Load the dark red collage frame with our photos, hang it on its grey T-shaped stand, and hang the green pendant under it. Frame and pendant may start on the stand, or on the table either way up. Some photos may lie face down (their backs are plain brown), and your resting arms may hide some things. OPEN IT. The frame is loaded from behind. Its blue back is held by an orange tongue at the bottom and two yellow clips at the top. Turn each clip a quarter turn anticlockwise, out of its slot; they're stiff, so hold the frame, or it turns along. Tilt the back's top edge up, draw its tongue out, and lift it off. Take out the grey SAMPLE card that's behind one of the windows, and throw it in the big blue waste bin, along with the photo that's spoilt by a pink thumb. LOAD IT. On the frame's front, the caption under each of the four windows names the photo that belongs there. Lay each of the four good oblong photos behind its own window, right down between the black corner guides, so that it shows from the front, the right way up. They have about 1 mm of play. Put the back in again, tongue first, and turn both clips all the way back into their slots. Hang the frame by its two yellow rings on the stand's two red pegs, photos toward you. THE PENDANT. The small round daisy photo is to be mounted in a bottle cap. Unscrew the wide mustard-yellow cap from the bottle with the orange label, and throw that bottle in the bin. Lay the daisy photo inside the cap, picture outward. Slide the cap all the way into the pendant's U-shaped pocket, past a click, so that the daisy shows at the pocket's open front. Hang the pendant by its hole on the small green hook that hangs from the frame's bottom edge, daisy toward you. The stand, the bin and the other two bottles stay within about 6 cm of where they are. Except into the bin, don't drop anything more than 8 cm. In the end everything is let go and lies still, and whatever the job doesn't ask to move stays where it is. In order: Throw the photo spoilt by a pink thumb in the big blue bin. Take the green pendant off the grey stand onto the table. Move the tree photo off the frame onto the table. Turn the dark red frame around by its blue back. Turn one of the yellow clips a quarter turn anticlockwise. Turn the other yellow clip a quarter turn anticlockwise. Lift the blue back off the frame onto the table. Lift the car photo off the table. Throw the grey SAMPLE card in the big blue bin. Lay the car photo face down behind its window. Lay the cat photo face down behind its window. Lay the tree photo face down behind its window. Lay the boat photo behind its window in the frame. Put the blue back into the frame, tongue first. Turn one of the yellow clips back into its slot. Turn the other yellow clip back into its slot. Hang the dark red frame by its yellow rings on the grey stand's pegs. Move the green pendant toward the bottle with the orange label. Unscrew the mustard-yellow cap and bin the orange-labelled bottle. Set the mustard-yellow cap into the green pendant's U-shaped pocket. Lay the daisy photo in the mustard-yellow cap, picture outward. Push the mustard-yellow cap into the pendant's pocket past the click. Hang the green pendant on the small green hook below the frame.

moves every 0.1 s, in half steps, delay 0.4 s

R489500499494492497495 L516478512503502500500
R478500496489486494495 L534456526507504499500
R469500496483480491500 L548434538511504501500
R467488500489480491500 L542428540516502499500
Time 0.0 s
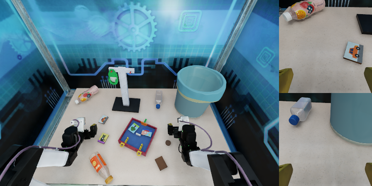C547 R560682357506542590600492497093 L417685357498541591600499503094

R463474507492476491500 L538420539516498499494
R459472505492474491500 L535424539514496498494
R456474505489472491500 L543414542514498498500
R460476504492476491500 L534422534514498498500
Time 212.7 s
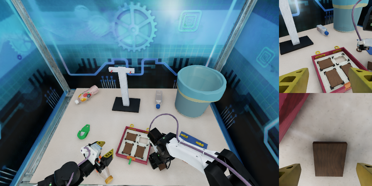C547 R529698307499600502590500544070 L465655312558518579581501441052

R504512496
R504512496
R504512496
R504510496
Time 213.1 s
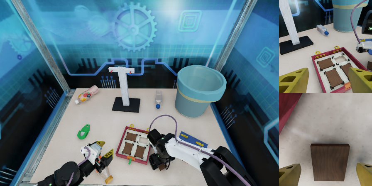C547 R529701307500600500590500544070 L465655312558518579581501441052

R503506500
hold
hold
hold
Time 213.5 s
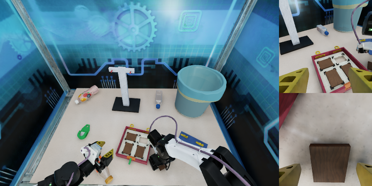C547 R529702306500600500590500543070 L465655312558518579581501441052

hold
hold
R501500499499500499460
R501500499499500499460
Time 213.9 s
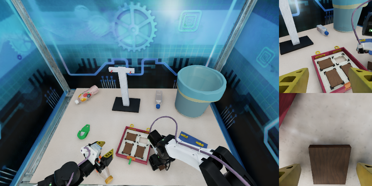C547 R529702306500600501591500542070 L465655312558518579581501441052

R501500499499500499460
R501500499499500499460
R501500499499500499460
R501500499499500499460
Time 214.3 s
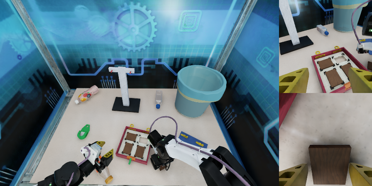C547 R529702306500600501591500542048 L465655312558518579581501441052

hold
hold
hold
hold
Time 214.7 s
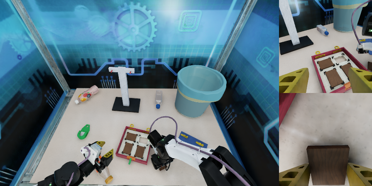C547 R529702306500600501591500542045 L465655312558518579581501441052

R499492501504500502490
R497484506507500505490
R494474508508500506490
R494462511512500508490
R492436512511500509490
R492412512511500509490
R485400522507494520490
R479398527504488531490
R474406528502480541490
R470410530500476548490
R463410531502470552490
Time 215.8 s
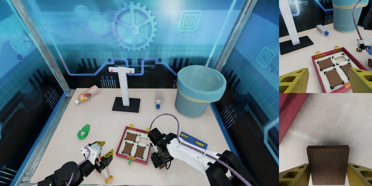C547 R528696308498600504591500542045 L465655312558518579581501441052

R456408532503468557490
R453406532504466558490
R452412530503466560490
R453416529501466561490
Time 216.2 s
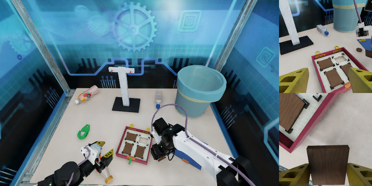C547 R525683314479598502587517546045 L465655312558518579581501441052

R453416529501466561490
R453410529502466562490
R452406527504466564490
R453404526504466564490
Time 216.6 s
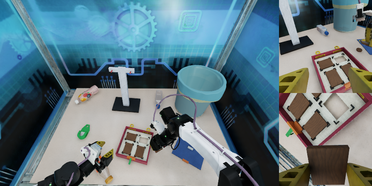C547 R521673320459591500576534555045 L465655312558518579581501441052

R456402523504468564490
R467422511505476550490
R479442498504484537490
R488458489503490524490
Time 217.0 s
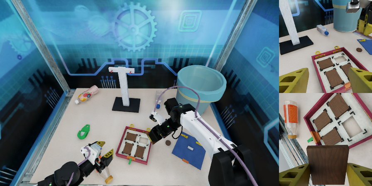C547 R516664327438578492558552562045 L465655312558518579581501441052

R492466494503494519490
R494468500505496517490
R494470503505498514490
R496474501505498512490
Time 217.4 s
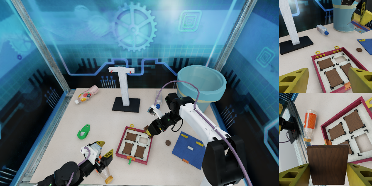C547 R512657329427566485542562567045 L465655312558518579581501441052

R496482501502498509490
R499488499
R500494500
hold
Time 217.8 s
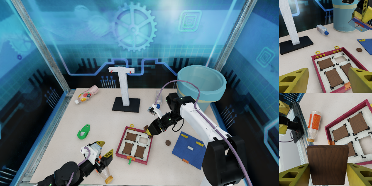C547 R511655329424563484538563568045 L465655312558518579581501441052

hold
hold
R497520506508494485490
R494538511514488471490
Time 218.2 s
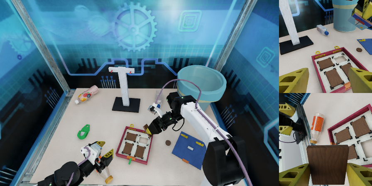C547 R511653330422561484535564569045 L465655312558518579581501441052

R492554515520482460490
R491568517522480453490
R493576519525478447490
R499576525528480448490
R498574531532478446490
R500572535534478448490
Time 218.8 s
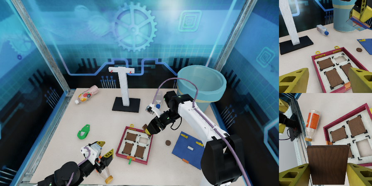C547 R510656330429568484537557573045 L465655312558518579581501441052

R498570540535478447490
R499570541537480448490
R499568544538480447490
R501566545538480447490
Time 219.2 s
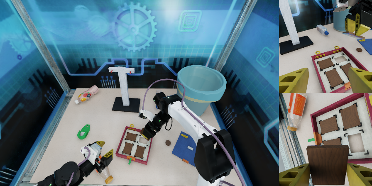C547 R508667331450585482538540583045 L465655312558518579581501441052

R500566548539480448490
R499564550539478448490
R503560545533484459490
R503554543528490469490
